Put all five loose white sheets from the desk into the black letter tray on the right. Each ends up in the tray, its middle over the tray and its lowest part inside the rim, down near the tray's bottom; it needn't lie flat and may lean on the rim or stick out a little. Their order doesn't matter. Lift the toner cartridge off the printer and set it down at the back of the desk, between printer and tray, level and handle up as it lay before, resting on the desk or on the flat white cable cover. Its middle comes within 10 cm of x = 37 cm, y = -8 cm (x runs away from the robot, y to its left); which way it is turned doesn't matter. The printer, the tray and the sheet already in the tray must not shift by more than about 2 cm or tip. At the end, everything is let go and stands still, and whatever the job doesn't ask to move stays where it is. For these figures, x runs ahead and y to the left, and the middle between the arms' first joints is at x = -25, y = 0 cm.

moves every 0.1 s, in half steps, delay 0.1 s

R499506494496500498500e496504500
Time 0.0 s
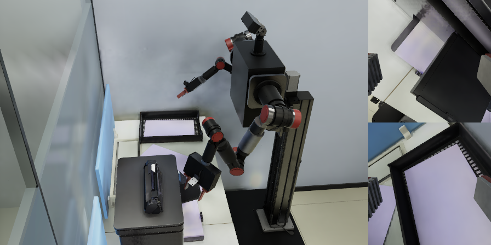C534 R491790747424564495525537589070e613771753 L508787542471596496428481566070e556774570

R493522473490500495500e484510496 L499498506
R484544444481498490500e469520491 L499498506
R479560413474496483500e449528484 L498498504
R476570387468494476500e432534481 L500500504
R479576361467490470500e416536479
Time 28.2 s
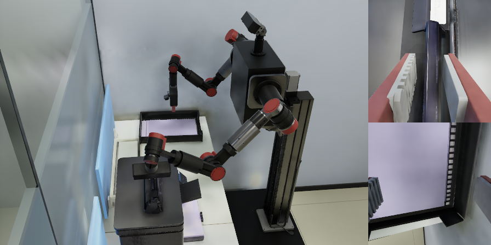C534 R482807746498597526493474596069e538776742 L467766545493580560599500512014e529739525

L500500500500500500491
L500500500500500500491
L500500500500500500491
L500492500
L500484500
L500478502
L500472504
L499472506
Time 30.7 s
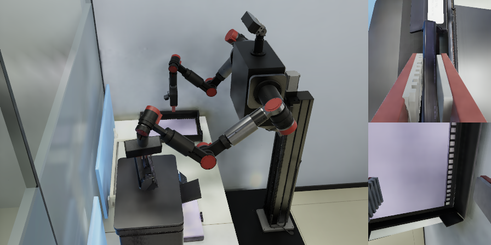C534 R482807746498597526493474596069e538776742 L455756568490583554597496524009e521732534

L456502662498484502491e479494560
L467498669500486504491e481494562
L481496671501490506491e483492561
L494490666505492507491e488492557
L504488647508492505491e490492551
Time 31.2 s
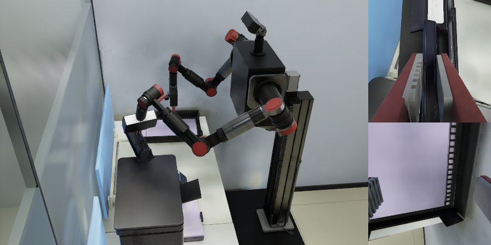C534 R482807746498597526493474596069e538776742 L446756613480583552593499538009e516730550

L511490624506496505491e493492544
L514492592506498505491e497494532
L508492553e498498518
L502498518e499498508
L500500504
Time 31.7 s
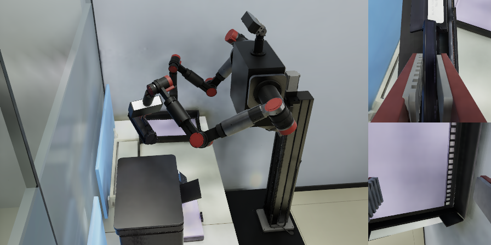C534 R482807746498597526493474596069e538776742 L448754637476580555591499541009e514729559

hold
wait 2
L494510503500496500491e502504504
L477544512500486496491e505514513
L458586518501474492491e511528525
L447626522501464492491e518542536
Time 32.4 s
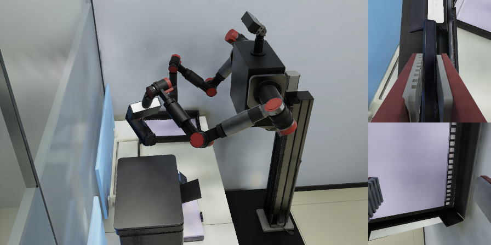C534 R482807746498597526493474596069e538776742 L444761639473581553588498548009e515731561

L451650525501460494491e524550543
L461668524498462498491e529554547
L477668526496468502491e533552550
L499656532496476504491e535546552
L512636534497484506491e535540546
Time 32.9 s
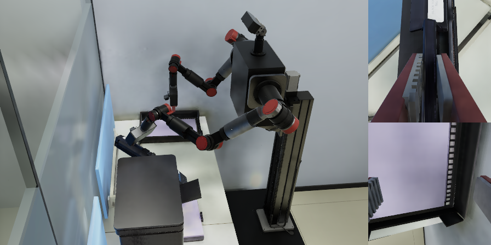C534 R482807746498597526493474596069e538776742 L434803645459582540566497575009e522743573

L520610534499490506491e532534540
L523580529499496506491e525524529
L518548520e516514518
L507516509e505504507
hold
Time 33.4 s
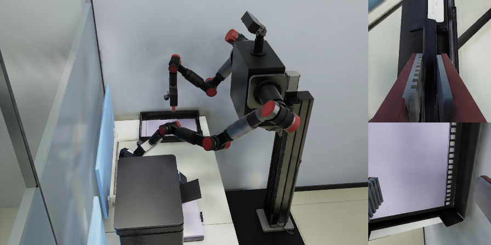C534 R482807746498597526493474596069e538776742 L439825652453580536561500579009e529750581

hold
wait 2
L500506500
L500514500
L500516500
L500514500
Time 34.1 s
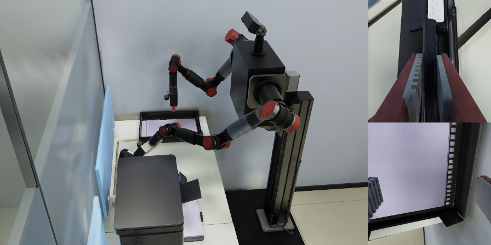C534 R482807746498597526493474596069e538776742 L439827652453580536561500579009e529750582

L500508500e511506513
L502508500e510506515
L502514502
L502512500
L500500500
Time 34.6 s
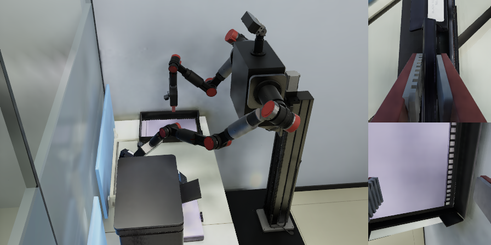C534 R482807746498597526493474596069e538776742 L439828652452580537562500579009e530751584

L500500500
L502508502
L502494500
L502492498
hold
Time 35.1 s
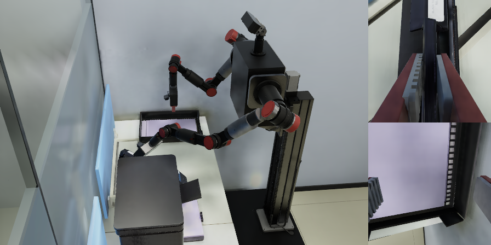C534 R482807746498597526493474596069e538776742 L439828652452580537561500579009e530751584

hold
hold
L500502500500500500527
L500502500500500500527
L500500500500500500520
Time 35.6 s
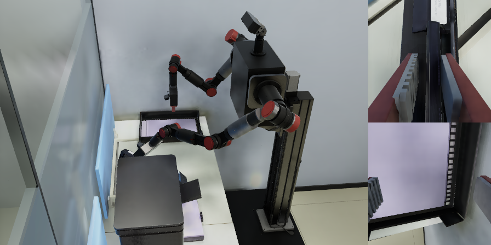C534 R482807746498597526493474596069e538776742 L439828652452580537561500579022e530751584

L500500500500500500508
hold
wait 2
L504490496500500500510
L509480493500500500510
L511478493500500500514
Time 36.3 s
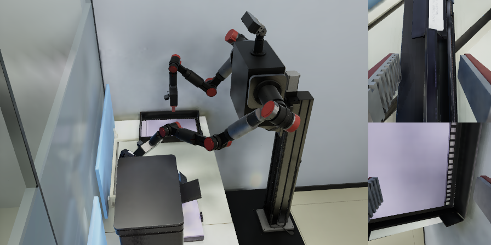C534 R482807746498597526493474596069e538776742 L438825653452579538561500579043e531752583

L509478493500500500510
L504486496
hold
hold
hold
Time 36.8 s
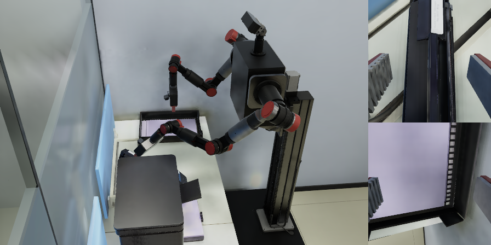C534 R482807746498597526493474596069e538776742 L440821651452579537561500579055e532755579

L502498500e502502500
L508486501e505506494
L516472502e507512489
L524462501e512518485
L531454495e514522481
L537448490e516524480
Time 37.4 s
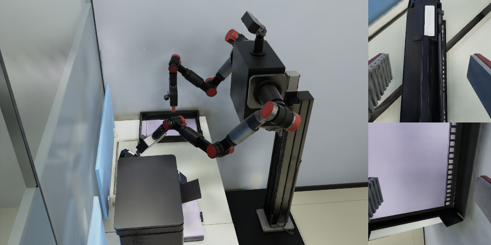C534 R482807746498597526493474596069e538776742 L444814652452579538561500579055e533757577

L544446485e519524478
L545448479e519524478
L543452476e518520482
L539460478e516516484
L530470479e511512487
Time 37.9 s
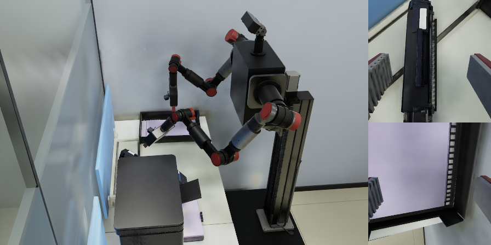C534 R482807746498597526493474596069e538776742 L455800647452579537561500579055e538763571

L518482486e507508493
L507494495e504504498
hold
hold
hold
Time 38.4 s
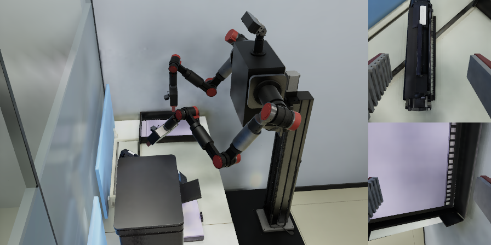C534 R482807746498597526493474596069e538776742 L458797645452579537561500579055e539765570

hold
hold
hold
hold
hold
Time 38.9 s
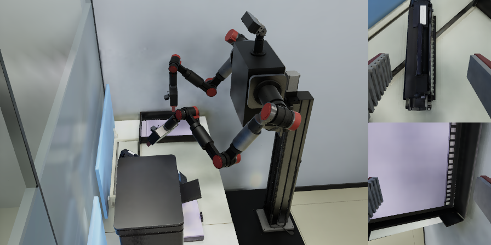C534 R482807746498597526493474596069e538776742 L458797645452579537561500579055e539765570

hold
hold
hold
hold
hold
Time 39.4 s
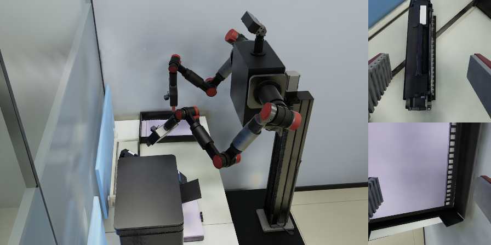C534 R482807746498597526493474596069e538776742 L458797645452579537561500579055e539765570

done
